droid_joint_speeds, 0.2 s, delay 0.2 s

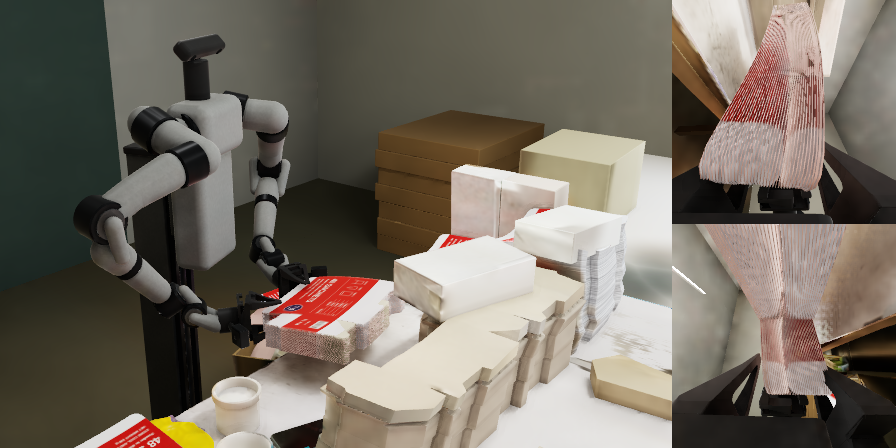R joints 18 80 -59 -122 119 -27 -59, 246 -142 76, 87 50 4, 4 0 -100, 61. L joints 12 54 -66 -114 99 -27 -37, 265 -17 76, 77 -63 4, -5 1 100, 61. Camera 928 -1587 881, -33 88 -34, 94 35 0

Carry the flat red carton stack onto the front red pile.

[-0.06, -0.13, -0.03, -0.16, -0.14, -0.10, 0.32, 0.77, -0.13, 0.26, 0.07, -0.21, 0.19, 0.10, -0.01, 0.77]
